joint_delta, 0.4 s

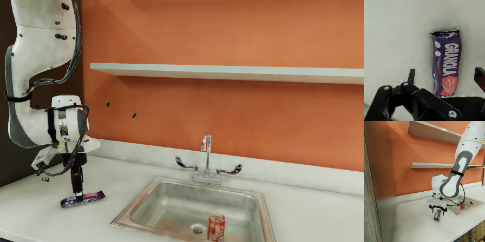R joints -5 15 21 -144 -29 158 86, 444 149 141, 6 -6 -100, 72 70 0, 84. Camera -78 -356 519, 95 27 -15, 28 -96 5

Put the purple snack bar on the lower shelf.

R524540475519463515535500
